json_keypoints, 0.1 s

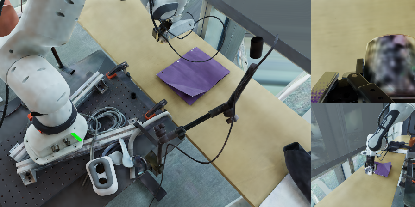R 612 205 98, -3 27 -96, -100 4 4, 65. Camera 15 -503 990, 32 41 -86, 79 -62 0
{"arm": {"points": [615.8, 173.4, 213.8, 654.5, 203.4, 96.3, 569.7, 207.2, 100.0]}}

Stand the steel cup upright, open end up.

{"arm": {"points": [613.4, 141.2, 206.0, 636.7, 197.4, 100.1, 591.8, 199.0, 100.6]}}
